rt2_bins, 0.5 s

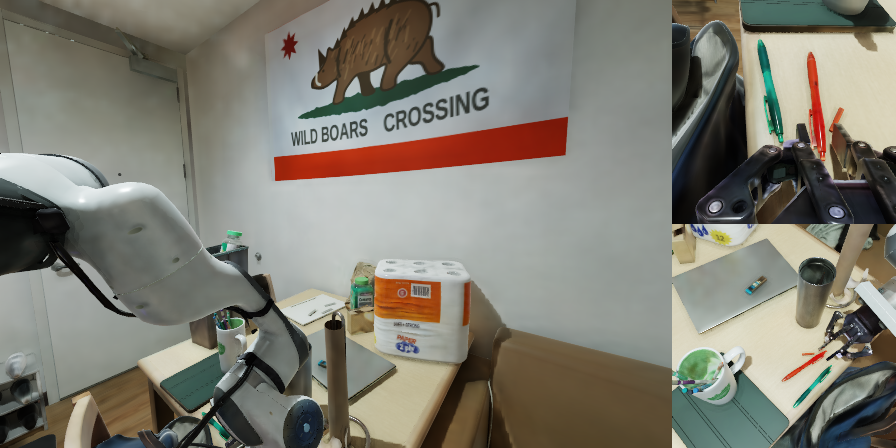R 510 -76 27, 15 79 -60, 99 -10 12, 28. Camera 224 -624 575, 74 66 -11, 67 -75 -2

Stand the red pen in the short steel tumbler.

0 128 128 124 129 128 127 173
